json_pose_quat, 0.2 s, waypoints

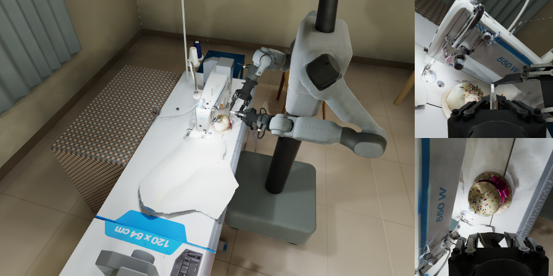R 315 48 143, 33 41 -85, -87 -23 -45, 49. L 305 62 143, 81 -47 -34, -15 -73 66, 13. Camera 171 1116 1068, 18 -66 -73, -96 -27 0
{"right": {"position": [0.315, 0.048, 0.143], "rotation": [0.271, -0.784, 0.558, -0.017], "gripper": 0.049}, "left": {"position": [0.305, 0.062, 0.143], "rotation": [0.350, 0.813, 0.106, 0.454], "gripper": 0.013}}

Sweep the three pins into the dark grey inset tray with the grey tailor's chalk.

{"right": {"gripper": 0.030}, "left": {"position": [0.307, 0.061, 0.143], "rotation": [0.350, 0.812, 0.107, 0.455]}}
